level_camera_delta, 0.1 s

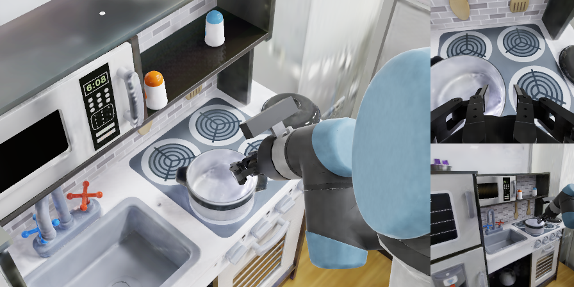R 56 724 613, -39 75 54, 79 -2 61, 34. Camera 782, 0 74 67, 100 0 0

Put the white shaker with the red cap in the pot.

R504488497500500500501
